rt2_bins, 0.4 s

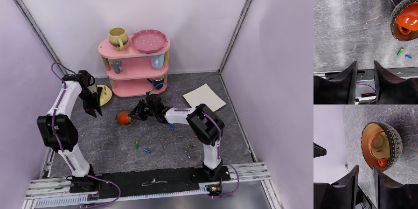R 332 91 108, 44 77 -46, 0 -51 -86, 25. L 321 268 160, 4 -13 -99, 15 -98 14, 26. Camera -176 -25 925, 57 -3 -82, -7 -100 -1

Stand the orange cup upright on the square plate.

0 134 143 114 129 128 130 182 128 128 130 127 127 127 176
